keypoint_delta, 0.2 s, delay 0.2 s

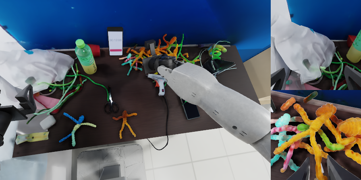R 132 579 356, -22 81 55, 93 0 37, 26. L -320 421 131, -11 37 92, 99 -3 13, 89. Camera 626, 12 94 33, 99 -13 0

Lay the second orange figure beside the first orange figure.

R500498502523500510474500490 L500500500504500501496500499
